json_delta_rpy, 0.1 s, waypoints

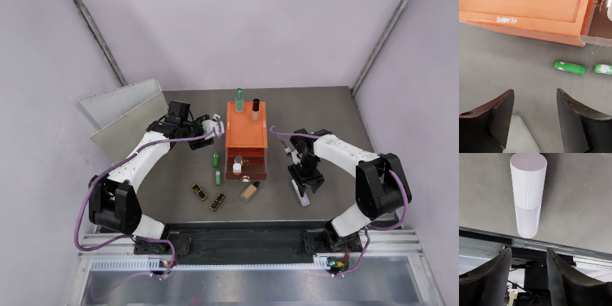R 175 -234 67, -16 -2 -99, 31 -95 -3, 41. L 358 142 182, 41 -60 -69, -91 -17 -39, 49. Camera -155 30 924, 51 3 -86, -1 -100 -4

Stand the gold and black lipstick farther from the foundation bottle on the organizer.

{"right": {"position": {"x": 5.3, "y": -1.8, "z": -4.7}, "rotation": {"roll": -1.1, "pitch": -1.5, "yaw": 1.1}}, "left": {"position": {"x": -47.7, "y": 17.8, "z": -6.8}, "rotation": {"roll": 12.5, "pitch": 0.8, "yaw": -8.2}, "grip": 0.59}}
